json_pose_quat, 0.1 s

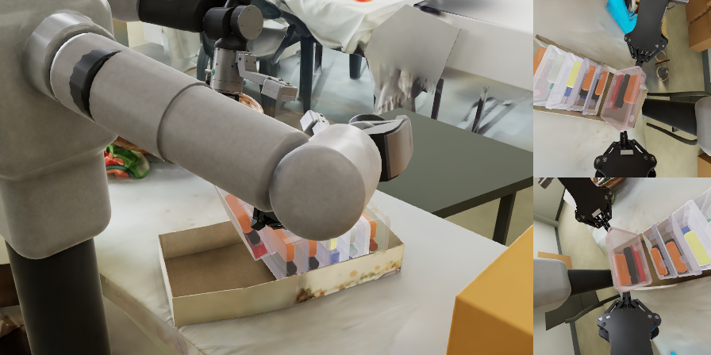R 263 -179 181, -24 63 -74, 66 -44 -60, 0. L 312 -5 187, -35 -21 -91, -93 -3 36, 0. Camera -326 -899 818, 55 66 -51, 76 -64 0
{"right": {"position": [0.263, -0.179, 0.181], "rotation": [0.363, -0.850, -0.382, -0.020], "gripper": 0.000}, "left": {"position": [0.312, -0.005, 0.187], "rotation": [0.199, 0.714, -0.669, -0.056], "gripper": 0.000}}

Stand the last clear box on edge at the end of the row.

{"right": {"position": [0.273, -0.172, 0.151], "rotation": [0.390, -0.838, -0.382, -0.011]}, "left": {"position": [0.301, -0.015, 0.154], "rotation": [0.225, 0.702, -0.671, -0.079]}}
